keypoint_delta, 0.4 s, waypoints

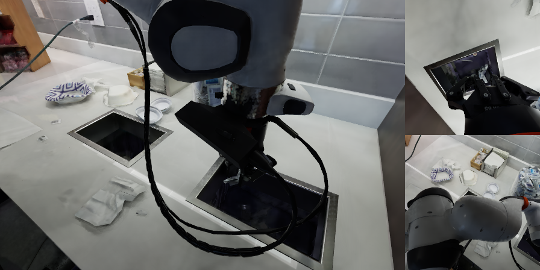R 71 322 277, 0 100 0, -63 0 78, 29. Camera 381, -1 61 79, 100 1 0

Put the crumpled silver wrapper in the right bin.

R478492520536500464465500534
